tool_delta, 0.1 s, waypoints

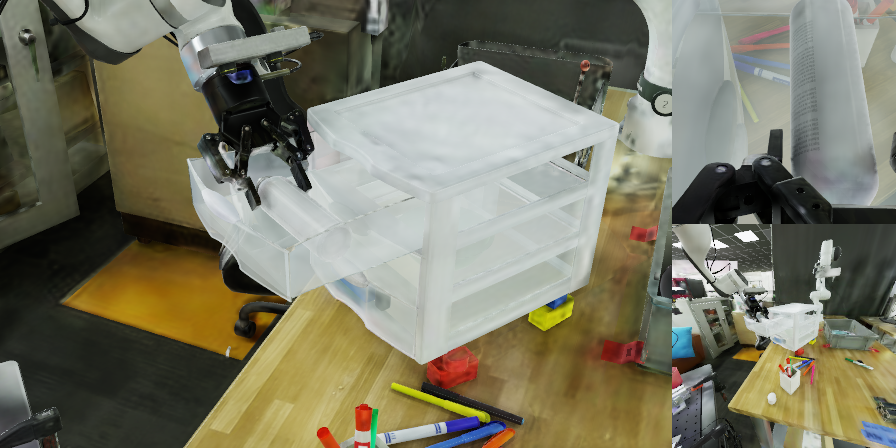R -68 506 870, 41 66 -63, -83 0 -55, 62. Camera 760, 0 53 85, 100 0 0

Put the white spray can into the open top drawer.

R515501480499500500501
